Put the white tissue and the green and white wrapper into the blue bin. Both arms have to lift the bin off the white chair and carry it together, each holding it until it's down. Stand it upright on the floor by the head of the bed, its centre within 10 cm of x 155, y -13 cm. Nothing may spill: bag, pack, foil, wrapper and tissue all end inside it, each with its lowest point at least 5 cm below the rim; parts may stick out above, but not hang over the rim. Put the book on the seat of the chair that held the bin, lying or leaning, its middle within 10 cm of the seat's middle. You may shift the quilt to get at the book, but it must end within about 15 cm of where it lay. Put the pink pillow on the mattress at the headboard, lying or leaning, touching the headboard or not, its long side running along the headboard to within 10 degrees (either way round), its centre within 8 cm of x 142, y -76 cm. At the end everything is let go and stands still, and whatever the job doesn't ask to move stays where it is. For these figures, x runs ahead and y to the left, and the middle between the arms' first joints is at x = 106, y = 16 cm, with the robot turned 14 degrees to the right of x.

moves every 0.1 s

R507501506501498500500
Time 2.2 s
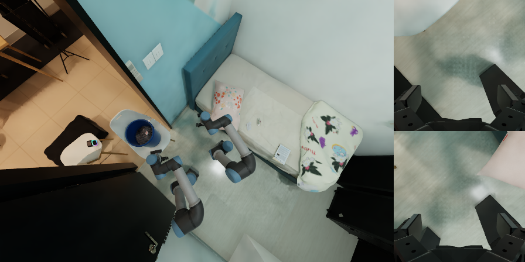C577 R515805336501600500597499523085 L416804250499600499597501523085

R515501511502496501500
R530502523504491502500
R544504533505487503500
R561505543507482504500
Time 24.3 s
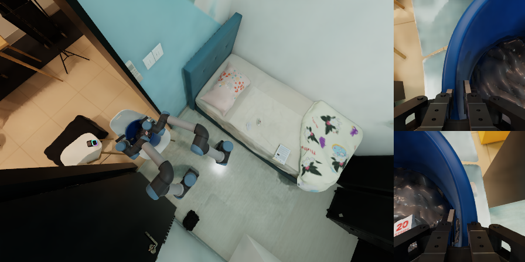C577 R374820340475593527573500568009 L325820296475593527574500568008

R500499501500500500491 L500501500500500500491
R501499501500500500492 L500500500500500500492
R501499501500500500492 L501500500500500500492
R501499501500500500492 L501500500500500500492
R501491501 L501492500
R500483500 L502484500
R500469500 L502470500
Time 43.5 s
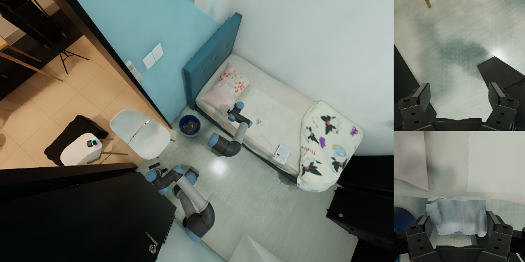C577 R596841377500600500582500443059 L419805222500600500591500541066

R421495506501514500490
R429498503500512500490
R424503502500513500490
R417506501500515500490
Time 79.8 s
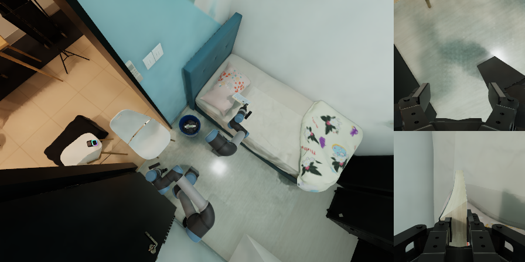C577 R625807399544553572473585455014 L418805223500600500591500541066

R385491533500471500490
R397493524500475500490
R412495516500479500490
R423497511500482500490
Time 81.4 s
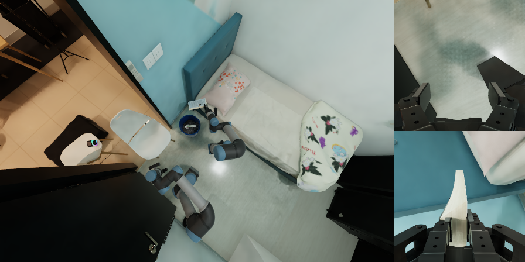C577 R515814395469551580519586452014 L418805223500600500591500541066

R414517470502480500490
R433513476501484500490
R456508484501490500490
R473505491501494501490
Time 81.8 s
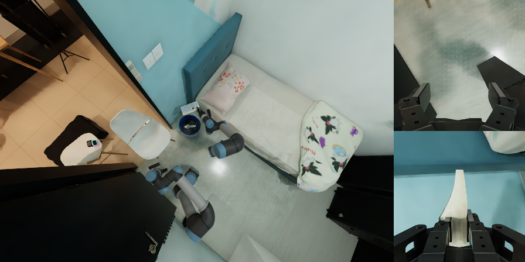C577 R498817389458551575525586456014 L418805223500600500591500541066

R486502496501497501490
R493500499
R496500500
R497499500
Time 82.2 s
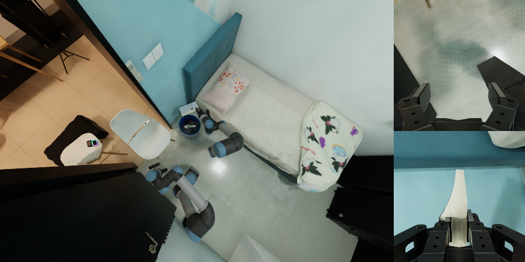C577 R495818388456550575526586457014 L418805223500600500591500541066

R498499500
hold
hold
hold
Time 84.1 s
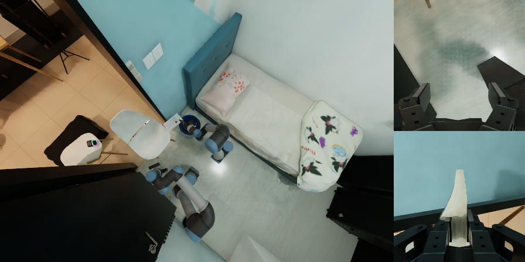C577 R449831355431545557534589471014 L418805223500600500591500541066

R409527444502486504490
R408527446502488504490
R408528448502489505490
R407528451502490505490
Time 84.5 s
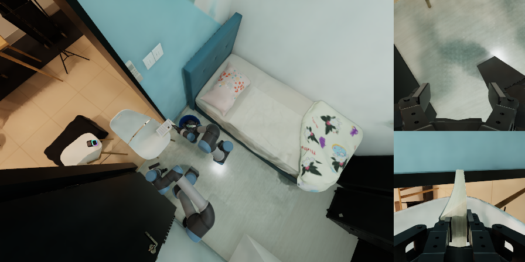C577 R427837342424542550534591476014 L418805223500600500591500541066

R407528453502491505490
R407527456501493506490
R407527458501494506490
R407527459501495506490
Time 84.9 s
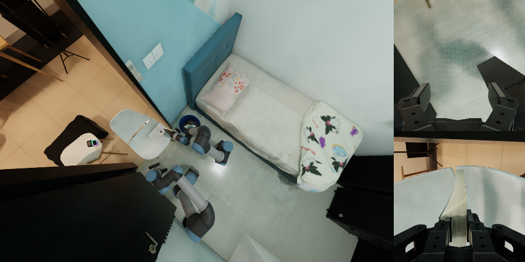C577 R404844331419537545531593479014 L418805223500600500591500541066

R406528459501495506490
R411531462501495505490
R416535464501495505490
R436541472501496504490
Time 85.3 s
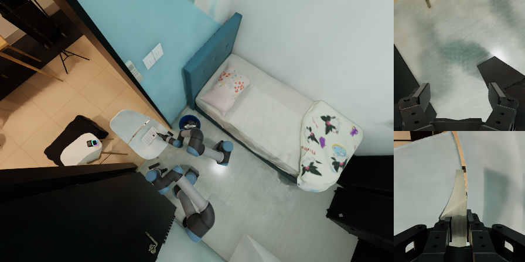C577 R383850321415533542527594481014 L418805223500600500591500541066

R454547479500497503490
R473550487
R485551493
R493546496
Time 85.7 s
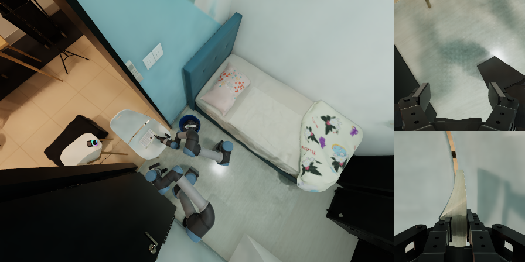C577 R374862317414531540526595482014 L418805223500600500591500541066

R497541498
R499534499
R500528500
R500520500
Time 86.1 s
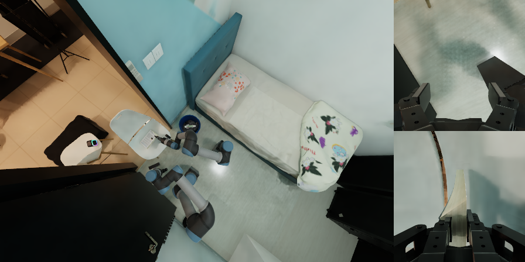C577 R374870317414531540526595482014 L418805223500600500591500541066

R500513500
R501508500
R501504500
R501502500
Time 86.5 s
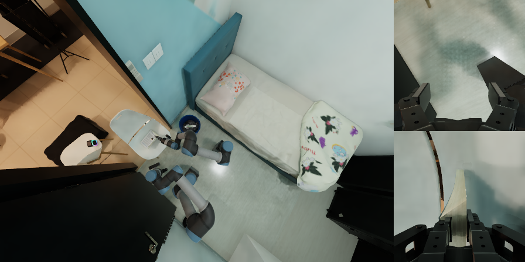C577 R374872317414531540526595482014 L418805223500600500591500541066

hold
hold
hold
R499502501498500494514
R498503501496500488509
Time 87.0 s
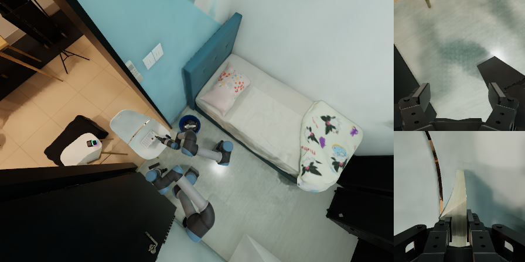C577 R374873317414532540527594481014 L418805223500600500591500541066

R497503502494500483519
R496503502492500479519
R495504503491499477522
R494504504490499477518
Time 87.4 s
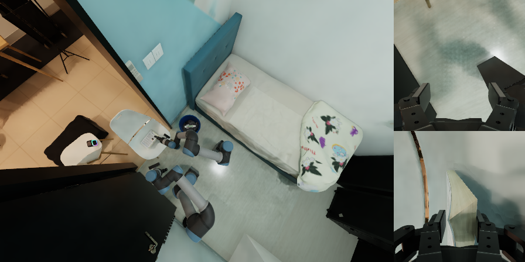C577 R372874317421548538542588476033 L418805223500600500591500541066

R494504504490499476519
R493504505490499476518
R492502505490499477520
R491500506490499477519
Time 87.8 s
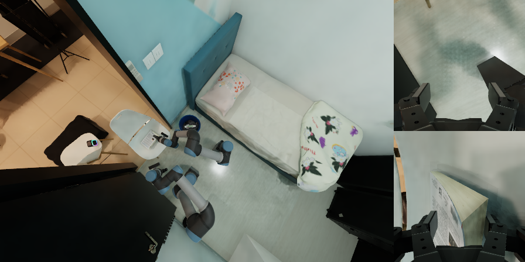C577 R371877318432566532559575470051 L418805223500600500591500541066

R491499506490499477519
R490499506490498477519
R499497502492499483510
R508495498495499488509
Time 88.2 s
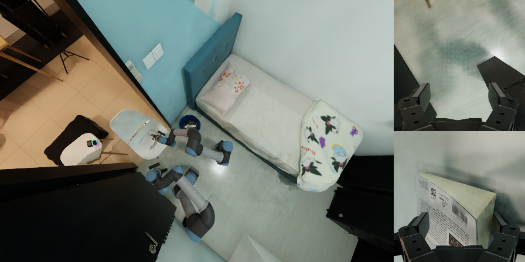C577 R369878319445579526572561466070 L418805223500600500591500541066

R516493493497499493500
R522492490499500497500
R526482488
R528471487
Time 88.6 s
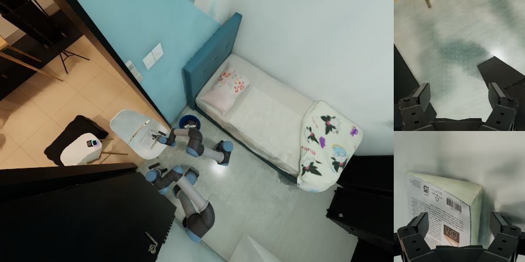C577 R374876317448582525574557465070 L418805223500600500591500541066

R528456486
R528444487
R526432487
R524423488
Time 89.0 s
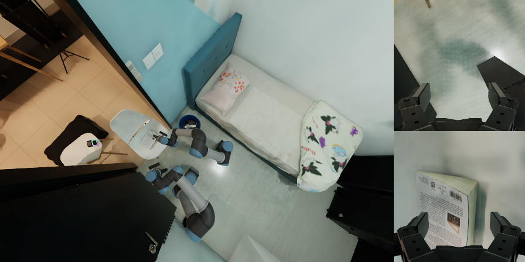C577 R380864314448582525574557465070 L418805223500600500591500541066

R522414489
R520407490
R517408491
R516412492
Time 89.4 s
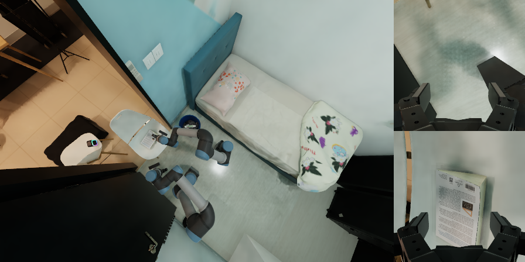C577 R384844312448582525574557465070 L418805223500600500591500541066

R513427494
R510440495
R507459497
R504473498
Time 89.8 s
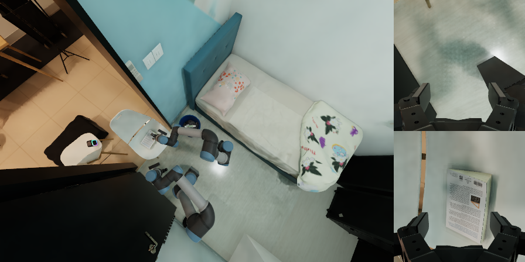C577 R387829311449582525574557465070 L418805223500600500591500541066

R502484498
R501490499
R501494499
R501495499
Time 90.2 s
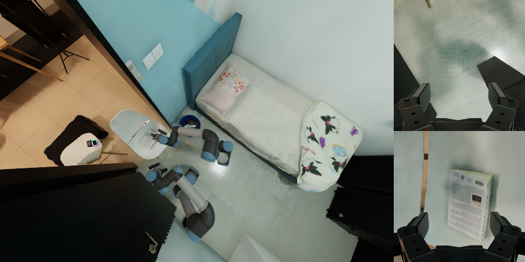C577 R387827310449582525574557465070 L418805223500600500591500541066

R501496499
R500497499
hold
hold
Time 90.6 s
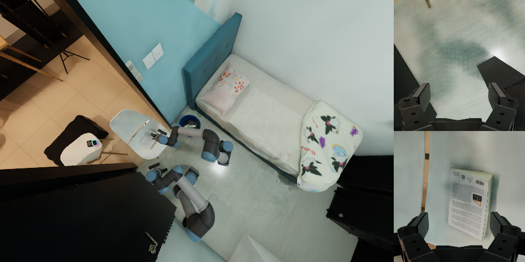C577 R387826310448582525574557465070 L418805223500600500591500541066

hold
hold
hold
hold
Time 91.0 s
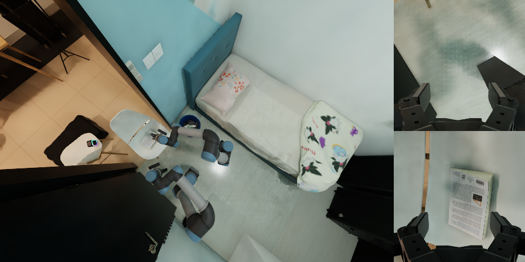C577 R387826310448582525574557465070 L418805223500600500591500541066

hold
hold
hold
hold
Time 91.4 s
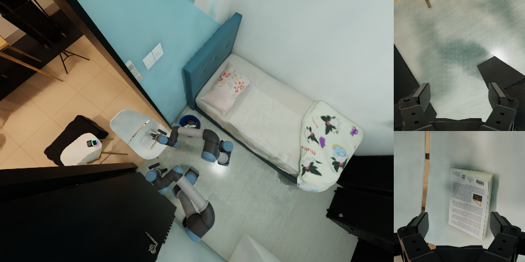C577 R387826310448582525574557465070 L418805223500600500591500541066

hold
hold
hold
hold
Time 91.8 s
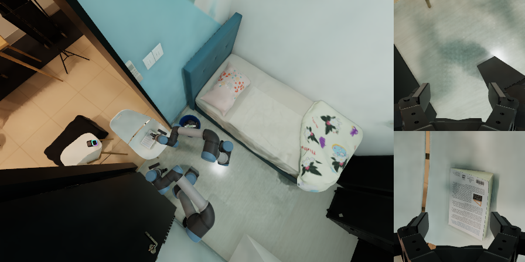C577 R387826310448582525574557465070 L418805223500600500591500541066

done
